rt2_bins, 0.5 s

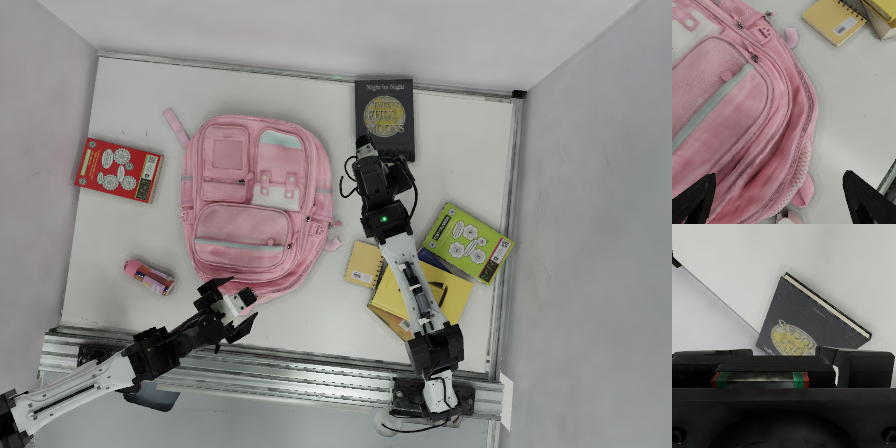R 546 -227 136, 62 -20 -76, -40 75 -53, 57. L 209 87 140, 44 -44 -78, -77 -63 -8, 96. Camera 357 -126 1174, 4 1 -100, 10 -99 -1

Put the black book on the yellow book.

0 136 131 108 173 159 90 41 128 128 128 128 128 128 0
